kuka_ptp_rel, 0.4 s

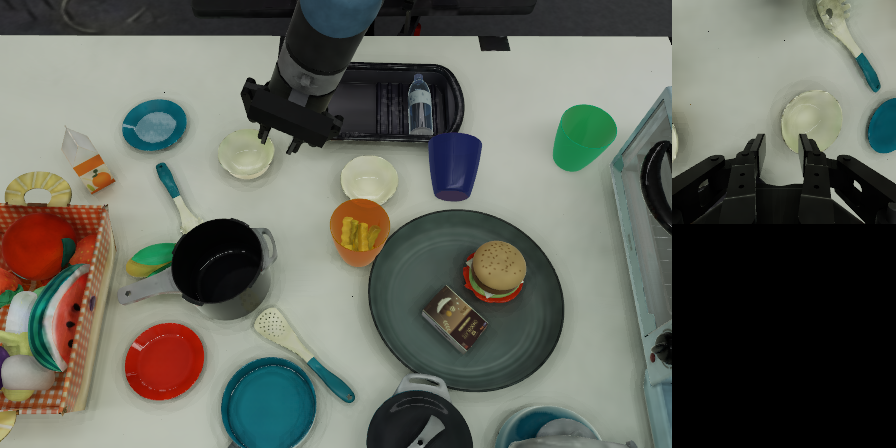R joints -204 -77 127 -143 -108 -10, 441 -134 86, -8 -30 -95, -25 -92 31, 30. Camera 924 -56 743, -47 0 -88, 0 100 0

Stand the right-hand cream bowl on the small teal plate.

PTP_REL {A1 -0.87, A2 3.09, A3 0.86, A4 -4.23, A5 0.05, A6 -0.92}
